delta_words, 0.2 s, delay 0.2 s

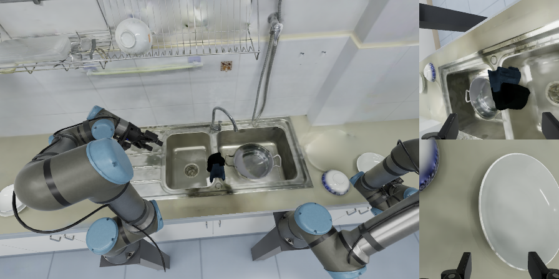R 890 1177 448, 24 82 52, 71 -52 47, 62. L -261 957 555, 69 71 -12, -70 71 12, 88. Camera 1266, -1 85 53, 100 1 0

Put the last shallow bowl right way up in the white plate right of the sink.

R left 43 up 13 away 25 tipaway 2 cw 37 tipleft 15 close 1 L right 0
